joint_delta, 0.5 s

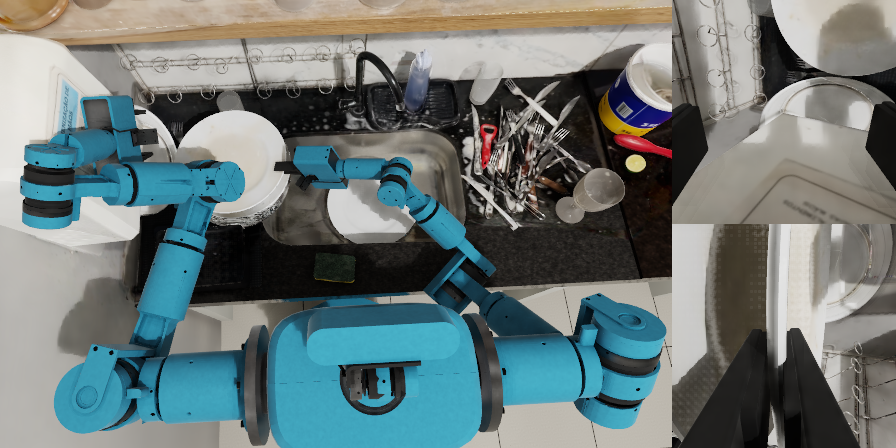R joints 133 -111 48 76 45 -55 65, 486 162 324, 22 92 -34, 9 33 94, 5. L joints -2 106 56 116 72 -142 -16, 461 401 559, 56 0 -83, -83 -1 -56, 72. Camera 19 47 1321, 30 -1 -95, -5 -100 0

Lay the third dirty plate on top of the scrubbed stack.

R524507457478498511536495
